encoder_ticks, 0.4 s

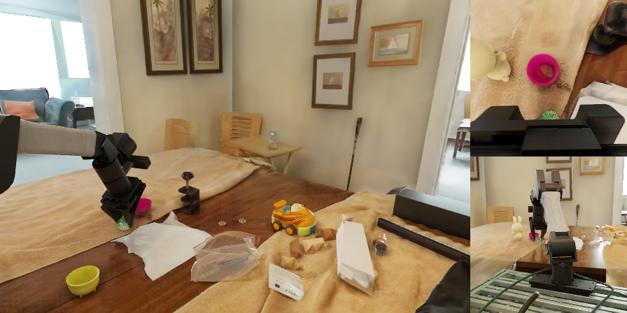R joints 32 142 124 -46 0 0, 466 292 26, 38 24 -89, 53 -85 0, 32. Camera 209 -451 427, 64 72 -28, 75 -66 1
2413,3659,3462,1527,2049,2049,32

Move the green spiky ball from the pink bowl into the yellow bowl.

2413,3659,3462,1527,2049,2049,25
